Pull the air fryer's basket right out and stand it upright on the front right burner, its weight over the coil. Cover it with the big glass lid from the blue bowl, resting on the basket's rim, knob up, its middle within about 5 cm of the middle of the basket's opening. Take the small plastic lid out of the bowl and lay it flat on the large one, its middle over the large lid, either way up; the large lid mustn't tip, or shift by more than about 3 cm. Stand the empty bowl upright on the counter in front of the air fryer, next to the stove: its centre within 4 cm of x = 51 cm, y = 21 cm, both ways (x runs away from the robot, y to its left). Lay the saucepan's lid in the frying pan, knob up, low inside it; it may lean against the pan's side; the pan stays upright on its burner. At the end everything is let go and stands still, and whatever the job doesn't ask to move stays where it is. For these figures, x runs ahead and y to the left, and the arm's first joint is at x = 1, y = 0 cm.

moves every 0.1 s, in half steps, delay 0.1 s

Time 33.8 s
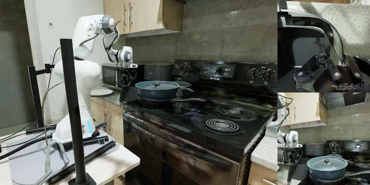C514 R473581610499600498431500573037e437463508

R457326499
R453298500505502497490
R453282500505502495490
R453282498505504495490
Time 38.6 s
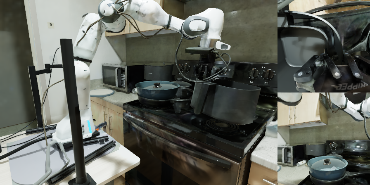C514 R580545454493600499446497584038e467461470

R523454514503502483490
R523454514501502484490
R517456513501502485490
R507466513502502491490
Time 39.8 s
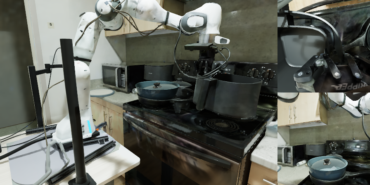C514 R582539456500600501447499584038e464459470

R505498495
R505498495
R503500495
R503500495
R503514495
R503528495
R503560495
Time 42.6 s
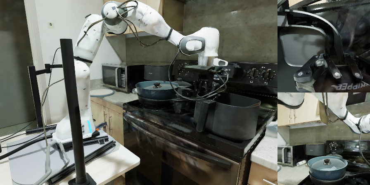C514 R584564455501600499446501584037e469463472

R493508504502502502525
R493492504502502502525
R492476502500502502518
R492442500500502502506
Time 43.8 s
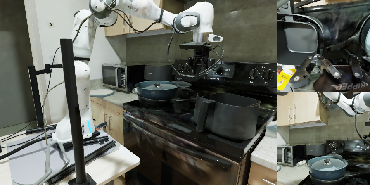C514 R575536467505600504442499581067e452453467

R363500619498492490500
R359500617499492488505
R360498613499492488500
R366500612499492488506
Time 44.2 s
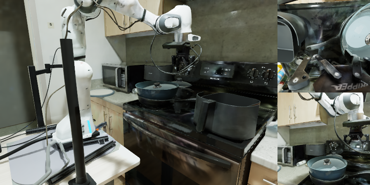C514 R557534489509599506437501577072e435447461

R372502611499492486500
R388514601498496488500
R403526592496498491500
R422538578494500493500
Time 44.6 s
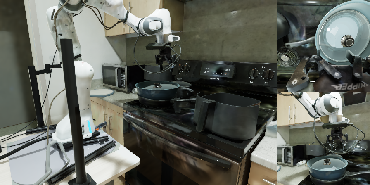C514 R537535508513599509432502573075e422446455

R439546570494502493500
R460542551495504495500
R475536536495506497500
R491520514495506497500
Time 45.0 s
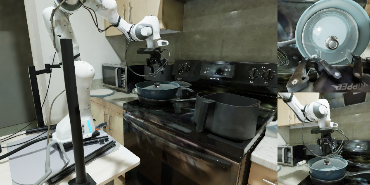C514 R528541519515598510431503572075e418446454

R502510500495506497500
R509504492495506497500
R511502492495506497500
R511500492495506497500
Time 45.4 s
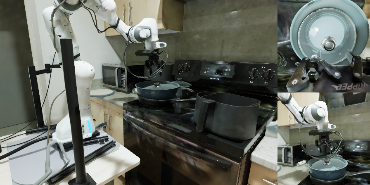C514 R527542521515598510431503572075e418446454

R511502492495506497500
R509502492495504497500
R507502496
R506502499
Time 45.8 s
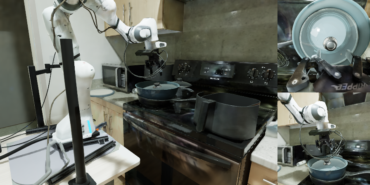C514 R528542519516598507433506574075e418446454

R504502499
hold
hold
hold
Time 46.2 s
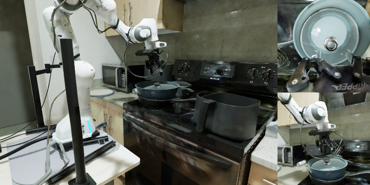C514 R528542519517598507433506574075e419446454

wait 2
R503514504
R506528507
R509554512
R509576514
R511578514
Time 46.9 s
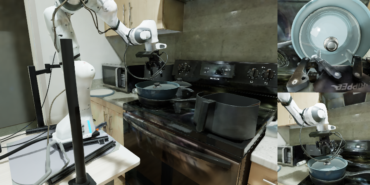C514 R529547520517598507433506574075e421446456

R509572512
R508556509
R508544507
R503528504
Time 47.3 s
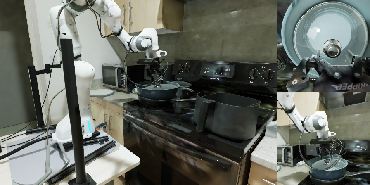C514 R530557522517598506432507573075e426446460

R500514502
R498506502
hold
hold
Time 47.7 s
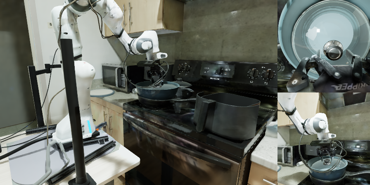C514 R531559522517598506432508573075e427446462

hold
R496502503501502504460
R496502503501502504460
R496502503500502502460
R498502500500500502460
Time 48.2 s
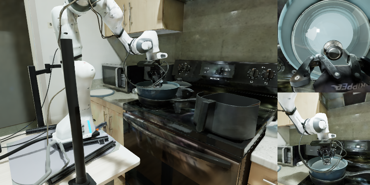C514 R531559522517598506433507574046e427446462

R498502500500500502460
R498502500500500502460
R496488501500500502460
R496476499
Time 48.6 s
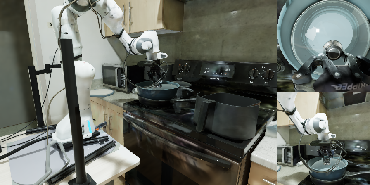C514 R530559522517598506433506574046e427446462

R493458497
R491442498
R493414497
R494390499
R498368502
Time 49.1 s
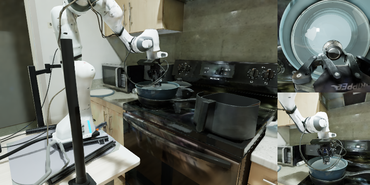C514 R530555521514599505433505574046e426446460

R498356502503498495490
R502342500501498494490
R507334496
R521342483
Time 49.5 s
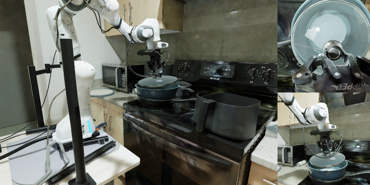C514 R529537522514599506433505574046e421446457

R535354470
R557386441499498496490
R576414415498498498490
R599446387496498501490
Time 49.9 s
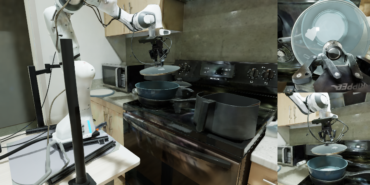C514 R534522517514599506434505575046e421446455

R616472373494496501490
R628488371494496501490
R633494372493496504490
R633494374493496504490
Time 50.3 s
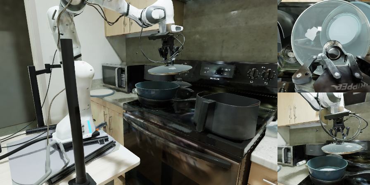C514 R549522497512599505434504575046e428446457

R633492374493496504490
R634490372492496502490
R634488370492496502490
R634488368492496502490
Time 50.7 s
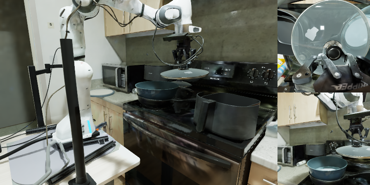C514 R567526478509600503434504575046e442449463

R634488368493496504490
R636490367493496504490
R635492365493496504490
R629504373491496506490
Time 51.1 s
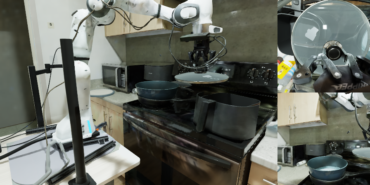C514 R584528458507600502434503575046e460457467

R620512381492496510490
R607526396491496514490
R597536408491494516490
R579544430493494514490
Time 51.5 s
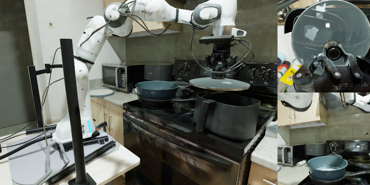C514 R598534443499600500434500575046e479472464

R564548446494494509490
R544540464495494505490
R524528477
R511514483
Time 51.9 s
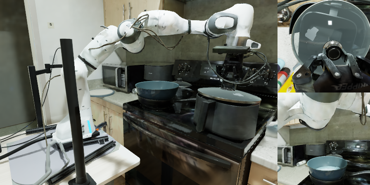C514 R605546438494600497433498575046e491487460

R501508485
R499508484
R499508484
R499508484
R499508484
R499508484
R499508484
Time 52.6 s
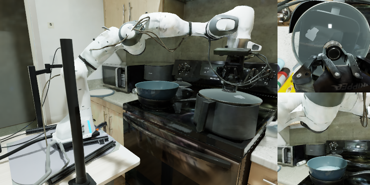C514 R606546438494600497433498574046e492489459

R499508484
R497508484
R497508486
R495508487
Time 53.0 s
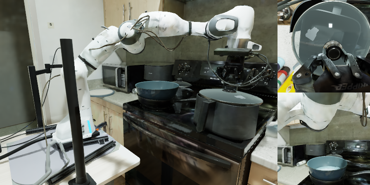C514 R606546438496600498432499573046e491488459

R496508489
R496508489
R496508489
R496508489
R496508489
R496508489
R496508489
R496508489
R496508489
R496508489498502502526
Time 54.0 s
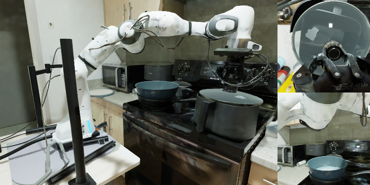C514 R606546437496600498432499573046e491487459

R496508489498502502526
R496494489498502502526
R496476491498502502519
R500430500498500500507
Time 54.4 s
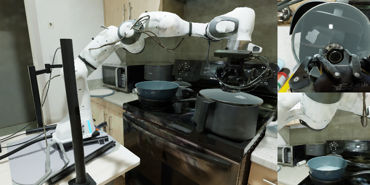C514 R605548435495600498433498574072e491488459

R500392508
R485380528
R472388543
R449416568
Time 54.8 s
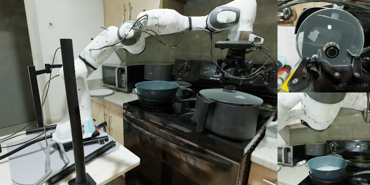C514 R604536436496600498431498572072e490486458

R443440569496504503500
R417448591498506502500
R390454609498506500500
R363458627498506498500
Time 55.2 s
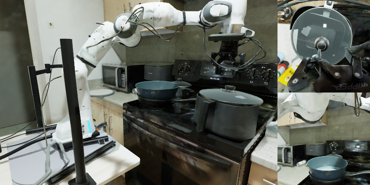C514 R598530447496600496430500571072e481475464

R340466642497504496500
R325474649499502494500
R320484646500500492492
R321490642499500488492
